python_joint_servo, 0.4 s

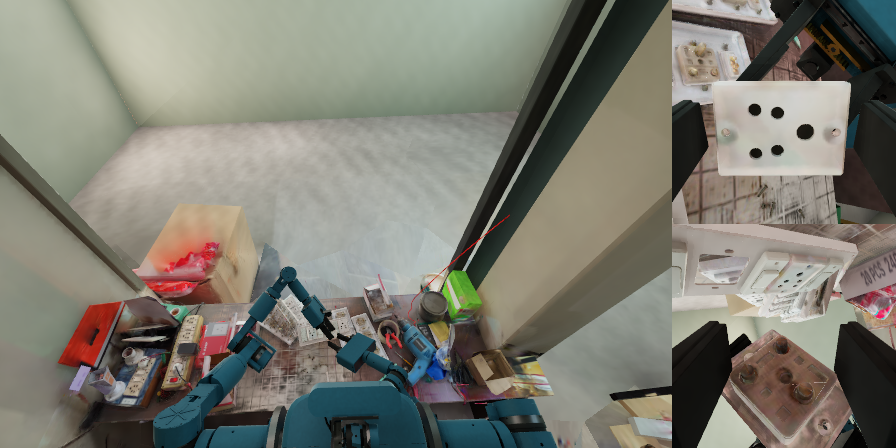R joints 94 -106 44 104 3 -52 4, 381 44 107, 55 75 -38, -71 66 26, 45. L joints -132 -97 126 -68 -78 105 24, 405 60 131, -59 -58 -56, -72 6 69, 66. Camera -60 22 1265, 69 0 -73, -2 -100 -2
right.servo_j([1.633, -1.853, 0.775, 1.823, 0.055, -0.903, 0.071])
right.gripper.move(0.045)
left.servo_j([-2.304, -1.687, 2.206, -1.185, -1.356, 1.828, 0.425])
left.gripper.move(0.066)

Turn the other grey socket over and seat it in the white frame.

right.servo_j([1.627, -1.846, 0.773, 1.823, 0.052, -0.896, 0.066])
right.gripper.move(0.024)
left.gripper.move(0.049)
